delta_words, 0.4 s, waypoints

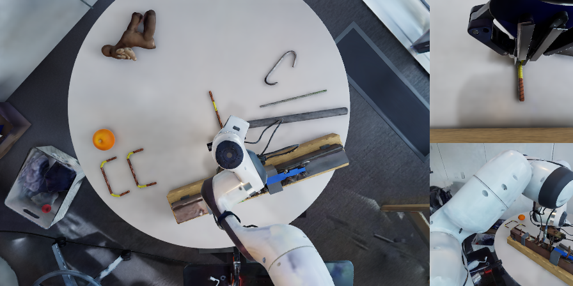R 25 1084 -127, 0 100 0, 95 0 32, 8. Camera 1100, -1 99 -13, 100 1 0

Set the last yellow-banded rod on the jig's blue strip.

R right 25 up 119 near 17 cw 26 close 8
